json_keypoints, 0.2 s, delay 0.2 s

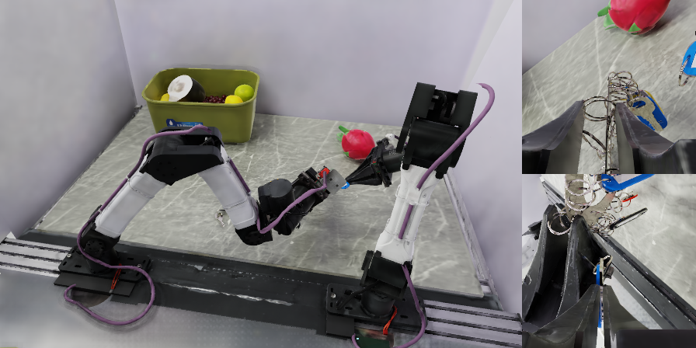R 267 -241 138, 12 84 -53, -17 -51 -84, 3. L 268 -155 129, 90 -42 13, -29 -79 -54, 23. Camera -452 -143 705, 77 14 -62, 17 -98 0
{"right": {"points": [251.9, -342.1, 201.6, 268.6, -235.4, 147.8, 264.5, -247.3, 128.1]}, "left": {"points": [160.4, -105.1, 113.0, 262.0, -172.2, 117.4, 274.4, -138.5, 140.4]}}

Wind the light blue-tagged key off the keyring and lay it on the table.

{"right": {"points": [254.9, -357.8, 197.2, 265.7, -261.0, 126.5, 269.2, -274.1, 111.8]}, "left": {"points": [160.4, -105.2, 112.8, 263.7, -167.8, 120.5, 272.8, -142.8, 137.5]}}
